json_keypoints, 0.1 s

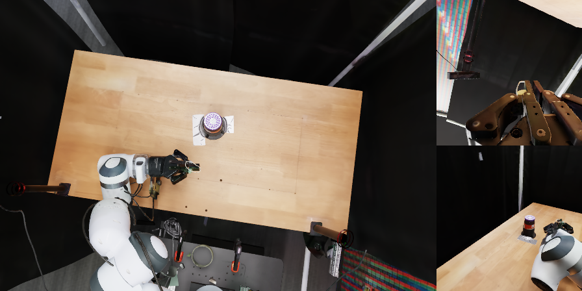R 484 137 187, 16 -98 10, 93 12 -34, 9. Camera 423 47 1582, 11 2 -99, 18 -98 0
{"arm": {"points": [464.7, 254.6, 175.1, 470.3, 135.0, 191.4, 497.0, 138.4, 181.7]}}

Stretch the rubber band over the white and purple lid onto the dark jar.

{"arm": {"points": [466.0, 254.7, 173.0, 471.4, 135.2, 190.2, 498.3, 138.4, 180.4]}}
